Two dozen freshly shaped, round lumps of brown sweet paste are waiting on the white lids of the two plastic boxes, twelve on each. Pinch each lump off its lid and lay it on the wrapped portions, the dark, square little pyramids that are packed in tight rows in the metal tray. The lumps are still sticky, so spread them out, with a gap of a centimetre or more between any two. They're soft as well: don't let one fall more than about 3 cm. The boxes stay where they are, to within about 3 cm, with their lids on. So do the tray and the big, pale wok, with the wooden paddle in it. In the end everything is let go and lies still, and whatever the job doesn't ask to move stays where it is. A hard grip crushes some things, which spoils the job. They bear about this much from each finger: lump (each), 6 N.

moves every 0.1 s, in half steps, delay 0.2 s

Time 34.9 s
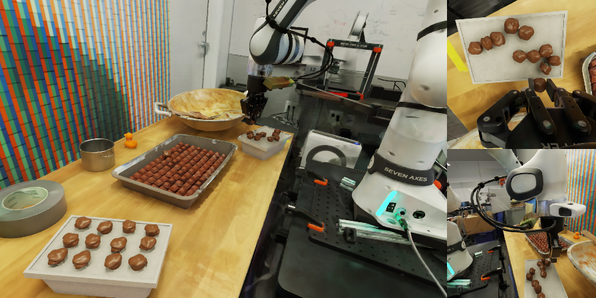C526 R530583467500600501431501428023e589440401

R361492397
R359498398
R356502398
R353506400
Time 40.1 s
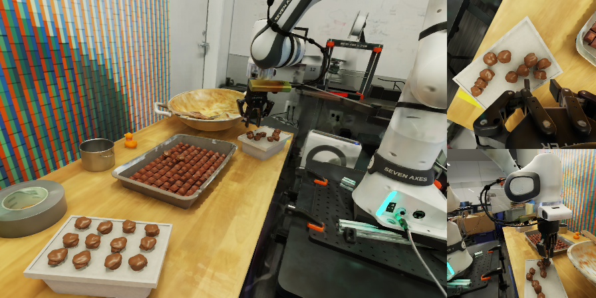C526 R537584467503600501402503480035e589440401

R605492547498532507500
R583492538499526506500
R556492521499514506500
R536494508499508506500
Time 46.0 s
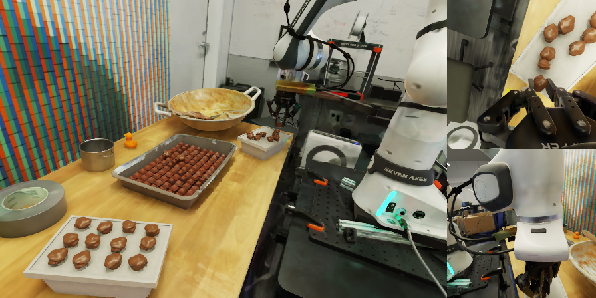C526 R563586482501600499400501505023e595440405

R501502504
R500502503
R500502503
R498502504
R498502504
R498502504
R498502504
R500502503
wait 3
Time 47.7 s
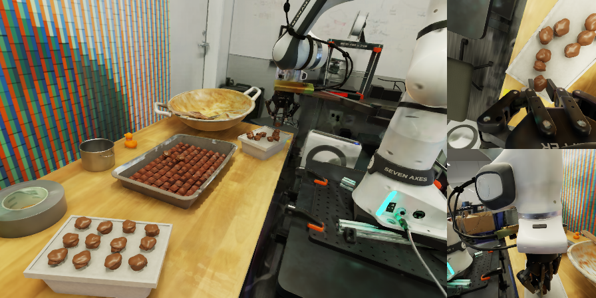C526 R560585480501600501400501504023e595439404

R365488379
R367490379
R370490382
R371490387
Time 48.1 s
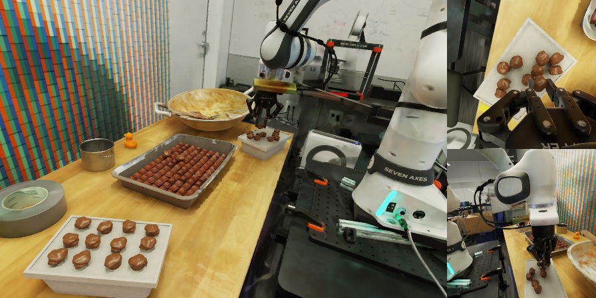C526 R539584465500600501400500504023e592439399

R370488392
R365490396
R363496397
R362502398496502495500
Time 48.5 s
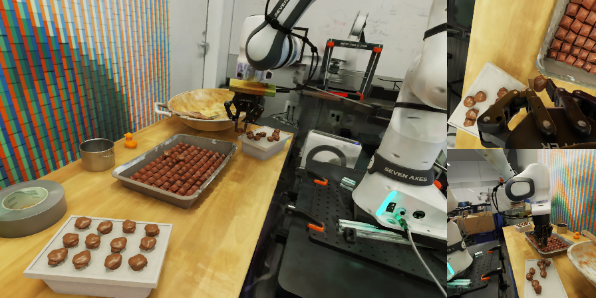C526 R519583446498600501400498504023e588439395

R364520402498502494500
R367536405497502492500
R386568428497502492500
R405594449497502492500
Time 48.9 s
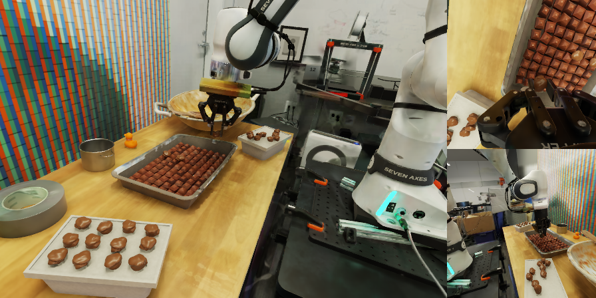C526 R498583429497600501400497504023e581441392

R436602478497502492500
R458600497
R476578505
R488556504
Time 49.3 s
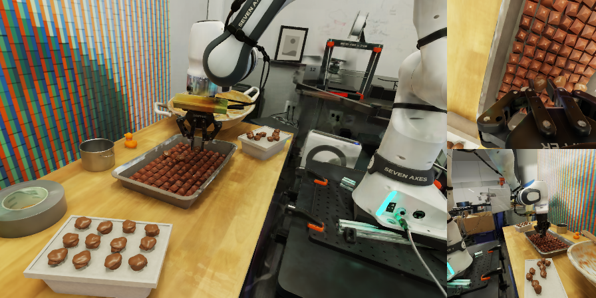C526 R487593420499600500400499504023e568448392

R491530502
R491512502
R488502501
R488500501
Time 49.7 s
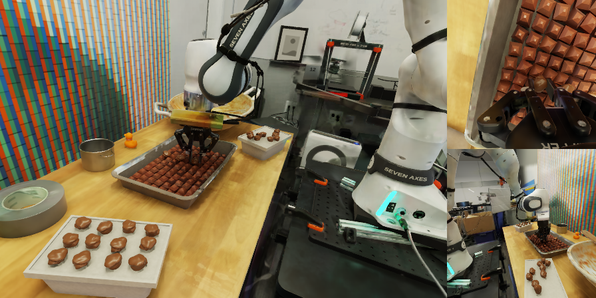C526 R486602420501600500400500504023e562453394

R490502503
R493502500
R497504500
R499504498
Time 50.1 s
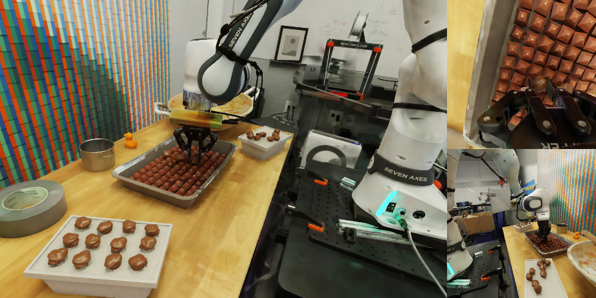C526 R485602421500600501400500504023e562453394

hold
hold
hold
R503498498
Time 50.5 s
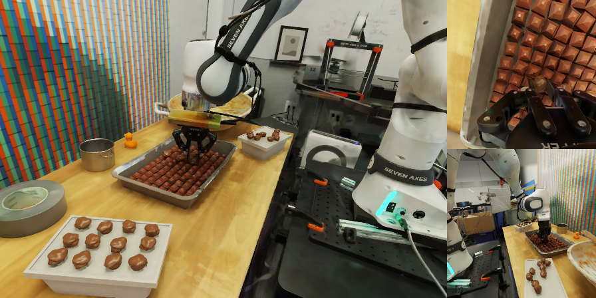C526 R485602421500600500400500505023e561454395

hold
hold
hold
R502498499500500500511
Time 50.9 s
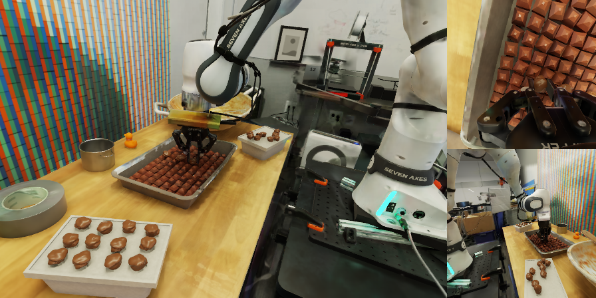C526 R485603421500600500400500505023e561454395

R502498499500500500511
R502498499500500500509
hold
hold
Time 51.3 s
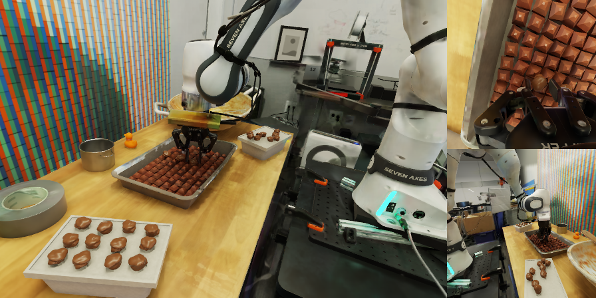C526 R485603420501600500400501505034e561454395

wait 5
R506478498
R510460497
R524418509500502500500
R540384520501504502500
R577388557501510502500
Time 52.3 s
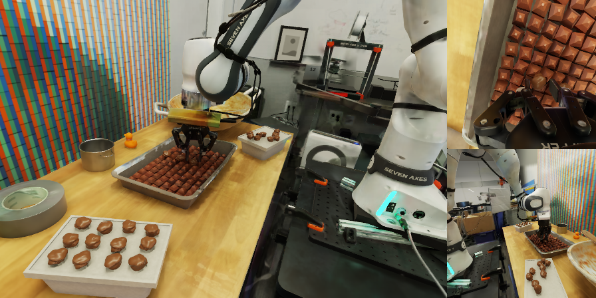C526 R485600420501600500400501505034e563452394

R612404586501514502500
R643442605500518500500
R661472612500518500500
R664492610500518500500
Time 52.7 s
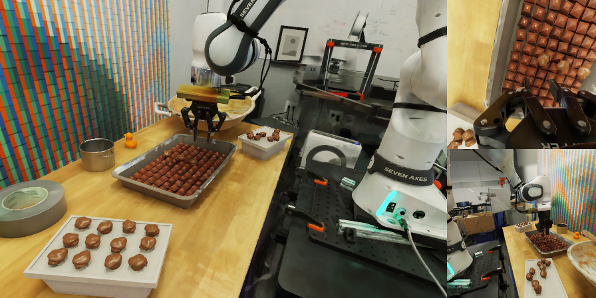C526 R492586429501600500401501511034e574445393

R661498605500518503500
R652498604501518504500
R645498604502518506500
R630496598503516508500
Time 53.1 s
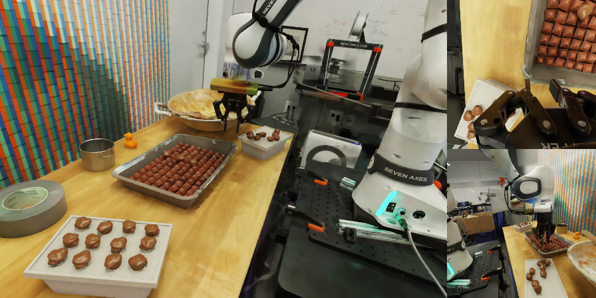C526 R516584447504600499403504522034e585440396

R617496590503516508500
R594496572503512508500
R574498559505508506500
R548498541505504506500
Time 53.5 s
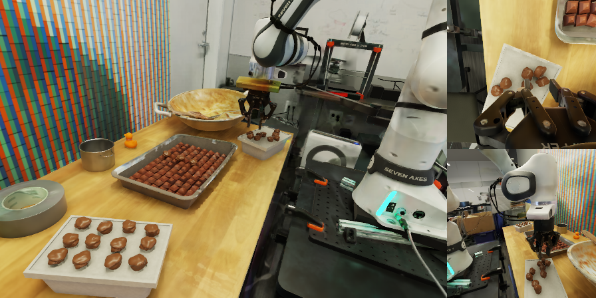C526 R537584462503600498406504533034e591439398

R532500529505500506500
R516500515505498506500
R507500510505496506500
R502500506504496505500
